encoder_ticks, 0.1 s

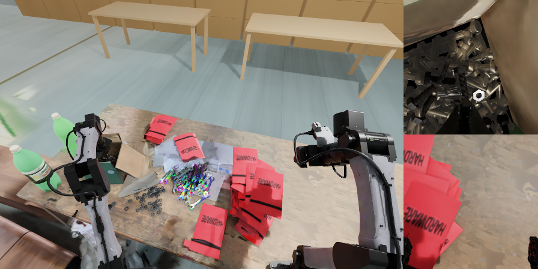R joints -13 76 99 -84 -7 -12, 274 -347 323, 50 2 -87, 1 -100 -1, 94. L joints 19 141 137 -70 -6 -51, 504 501 103, 22 18 -96, 93 -35 14, 7. Camera -123 46 867, 70 -3 -71, -5 -100 0
1903,2913,3175,1092,1966,1915,94,2259,3648,3604,1247,1983,1465,7

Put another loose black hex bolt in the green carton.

1903,2913,3175,1092,1966,1915,94,2247,3636,3574,1280,1946,1407,0
